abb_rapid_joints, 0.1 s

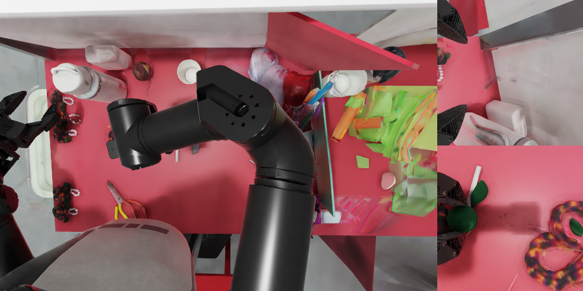R joints -79 -11 117 -107 -68 67 -2, 252 -22 22, 0 -1 -100, 97 24 0, 37. L joints 30 7 24 -131 -2 41 -38, 375 334 125, 78 -22 -58, -27 -96 0, 92. Camera 296 -203 848, -10 4 -99, -1 -100 -4
T_ROB_R: MoveAbsJ [-78.9,-10.7,116.8,-107.2,-67.7,67.1,-2.4], vmax, fine, tool0;
T_ROB_R: g_MoveTo 37.5;
T_ROB_L: MoveAbsJ [29.6,6.9,24.4,-130.7,-2.0,41.3,-37.5], vmax, fine, tool0;
T_ROB_L: g_MoveTo 92.4;

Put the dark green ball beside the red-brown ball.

T_ROB_R: MoveAbsJ [-79.4,-11.0,116.1,-108.2,-68.8,67.9,-3.0], vmax, fine, tool0;
T_ROB_R: g_MoveTo 0.0;
